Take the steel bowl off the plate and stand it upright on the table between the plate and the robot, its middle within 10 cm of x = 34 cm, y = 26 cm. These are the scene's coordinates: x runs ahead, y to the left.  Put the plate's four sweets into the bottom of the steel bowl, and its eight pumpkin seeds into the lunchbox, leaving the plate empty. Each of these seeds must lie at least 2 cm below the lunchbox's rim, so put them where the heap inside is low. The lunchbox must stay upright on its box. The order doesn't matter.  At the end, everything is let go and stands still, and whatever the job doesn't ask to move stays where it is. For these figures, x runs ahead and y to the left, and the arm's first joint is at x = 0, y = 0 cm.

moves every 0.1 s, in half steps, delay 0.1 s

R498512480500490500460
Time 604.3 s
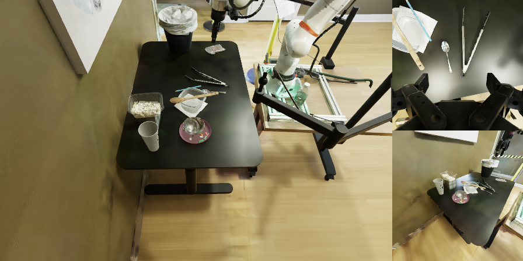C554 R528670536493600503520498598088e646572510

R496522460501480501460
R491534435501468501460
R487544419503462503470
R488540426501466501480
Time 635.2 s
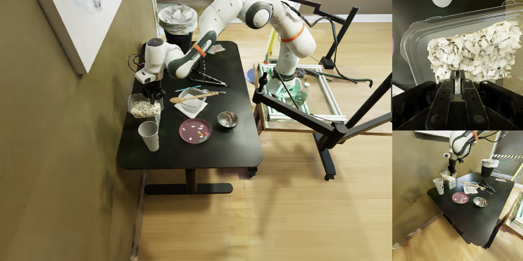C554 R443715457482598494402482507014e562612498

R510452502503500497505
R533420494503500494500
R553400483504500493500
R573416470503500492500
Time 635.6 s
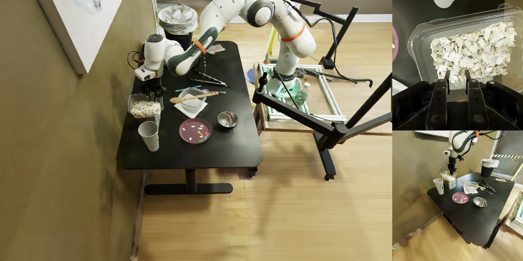C554 R444709457483598495402483506024e564609498

R589444461504502493500
R595472455504504493500
R578492466503504494500
R575508466504504496500
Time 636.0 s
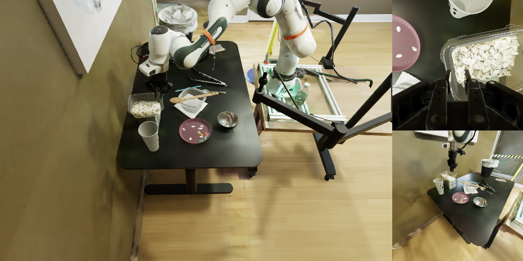C554 R455699450487599496401487505024e570600497

R572518466504504496500
R575524460504506496500
R558520465
R552528465
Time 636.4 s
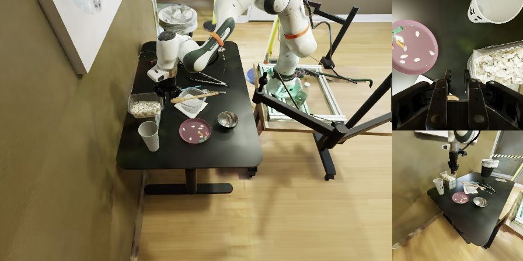C554 R467702445491600497400492505024e574596496

R549540465501504501500
R554552464503504500500
R541544470
R536550472504502502500
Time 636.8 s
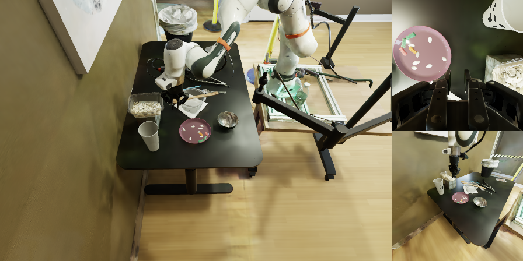C554 R477708440494600498400494506024e576594494

R531556471
R532568470504502502500
R522560474
R519568471504504502500
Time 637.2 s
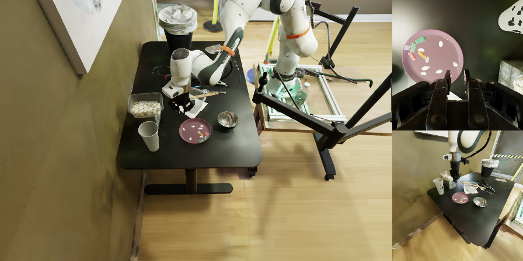C554 R484716436497600499400497506024e577595492

R518574469
R521584467504502502500
R514572471
R508578473506502503500
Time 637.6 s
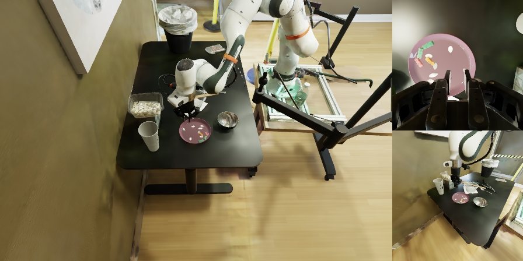C554 R491725432499600500400499506024e575597489

R504582477506502503500
R504592477
R498580480503502503500
R492580483
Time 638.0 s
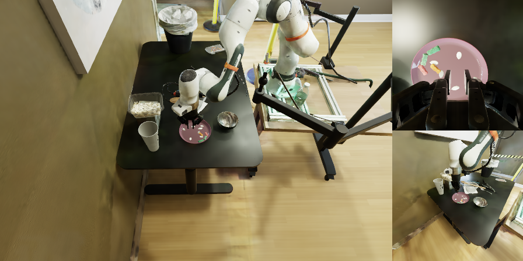C554 R496737430502600502400502506024e572602486

R485572487504502504500
R481568488504502504500
R476560486504502504500
R474550484503502506500
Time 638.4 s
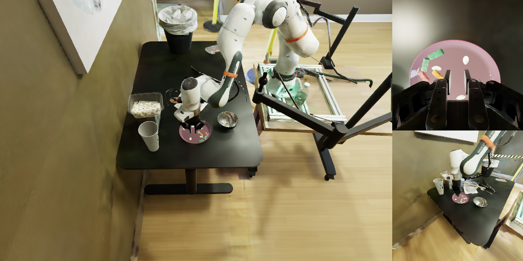C554 R498745430504600502400504506024e570606485

R469544485503502506500
R469540485503502506500
R468536486504502507500
R469536488504502507500
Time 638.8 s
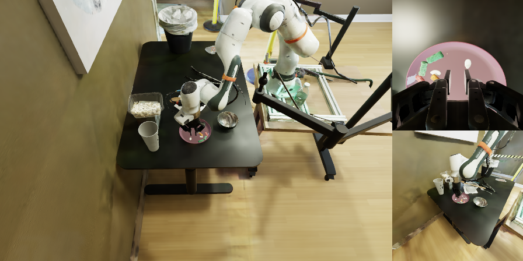C554 R499750429505600502400505507024e568609484

R471536486504500507500
R471536486504500507500
R471532486503500509500
R469526488503502509500
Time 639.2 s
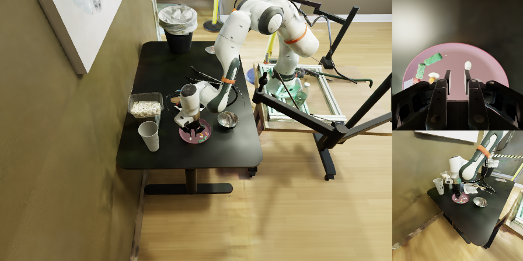C554 R499752429505600503400505507024e567611483

R471522489501502507500
R471518489501502507500
R472516488501500507500
R472516488501500507500
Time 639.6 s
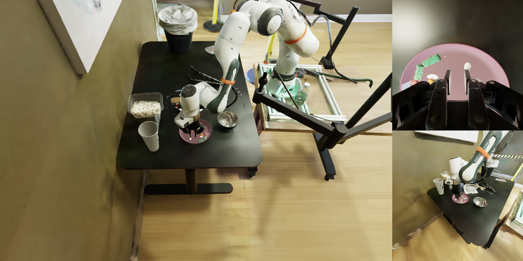C554 R498753429505600503400505507024e566612482

R476516489503500506500
R485512492
R492508494
R496502498
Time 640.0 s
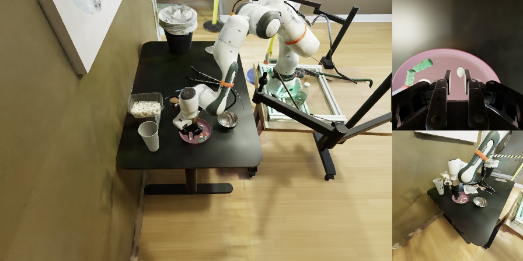C554 R495755428502600504400502507024e566614481

hold
R500494503
R503496503
R503496503
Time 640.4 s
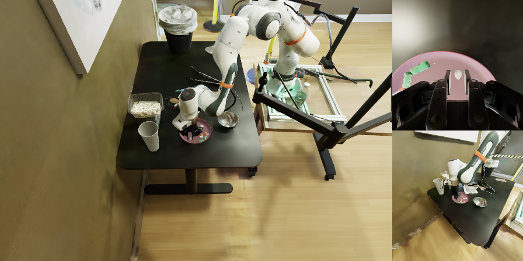C554 R495756427502600504400502507024e565615481

R506496503
R506496503
R506496503
R506496503
R506496503
R501500501
R500506500
R500510500
R500512500
R500516500
R501518501
R500518500
R500516500
R499512499
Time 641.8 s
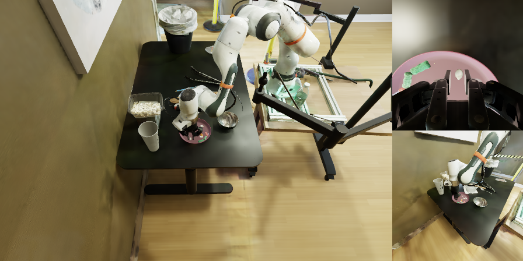C554 R495757428502600504400502507024e565616480

R496510498
R496510498
R496510498
R496510498
R494508497
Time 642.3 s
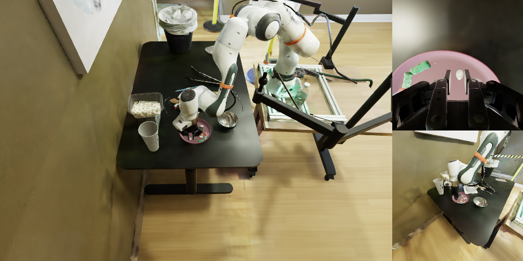C554 R495757428503600504400502507024e565616480

R494504497
R494504497
R496504496
R497504497
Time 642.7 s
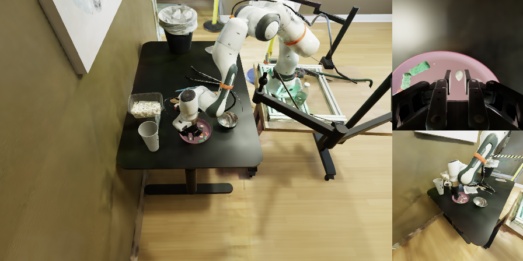C554 R495758428502600504400502507024e565616480

R499504499
hold
hold
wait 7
R500504500500500500475
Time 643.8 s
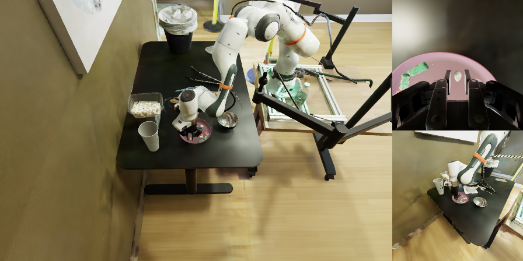C554 R494758428502600504400502507024e565617480

R500504500500500500475
R501506501500500500479
R500506503500502500489
R500504503500502500489
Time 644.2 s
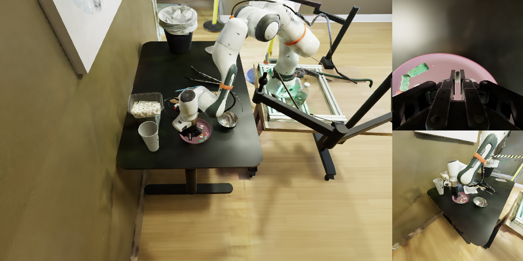C554 R494758427502600504400502507010e565616480

R500504503500502500489
R500504503
R500504503
R500504503
R500504503
R500504503
R500504503
R500504503
R500504503
R500504503
R501492504
R501480504
R501448504
R501414504
R490374510499498501490
R485340516499494501490
R472320532499490501490
R488358534499490499490
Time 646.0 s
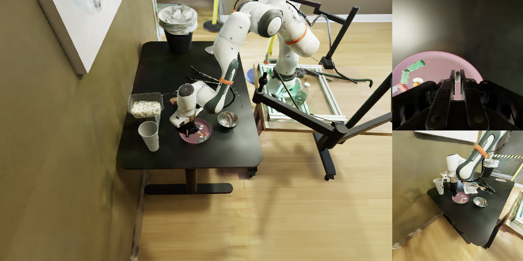C554 R489746427498600503400498506010e567612482

R483362540497488500490
R476366542497486500490
R466356546496482501490
R453344549494482503490
